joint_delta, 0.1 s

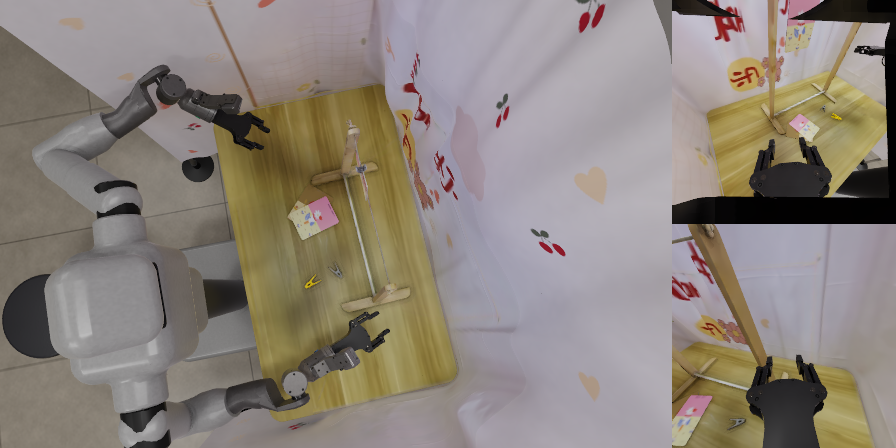R joints -8 12 -4 -118 12 30 11, 508 -149 286, 92 35 -19, 35 -94 -3, 44. L joints 56 35 -58 -119 -42 30 -55, 296 396 267, 74 -47 -49, -46 -88 14, 45. Camera 419 -20 1446, 3 12 -99, 98 -19 0

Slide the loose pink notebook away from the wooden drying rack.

R489504487507494482505491 L490497526504503490515490
